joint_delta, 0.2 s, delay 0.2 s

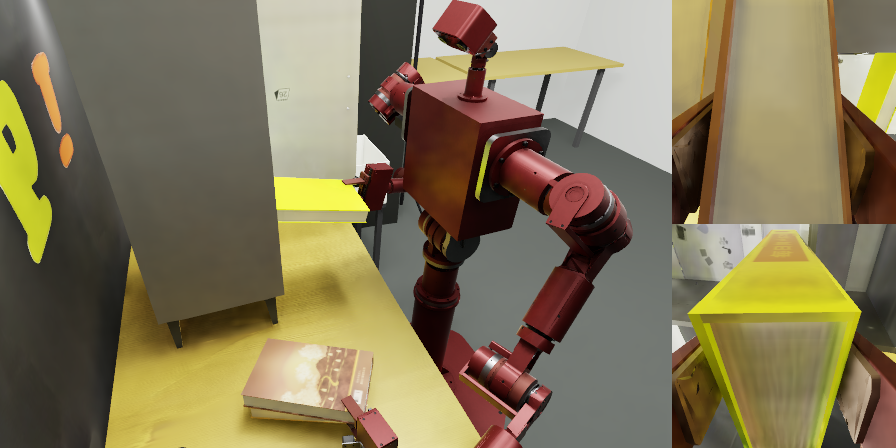R joints 48 -91 -105 -117 -4 -26 80, 247 -177 303, 96 18 21, 22 -2 -98, 39. L joints 48 75 -103 -30 -84 99 18, 437 340 84, 15 -98 -10, -1 -10 99, 39. Camera 641 813 912, -29 -77 -56, -94 35 0

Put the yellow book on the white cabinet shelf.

R703468508503509607487461 L495498500517506499497535
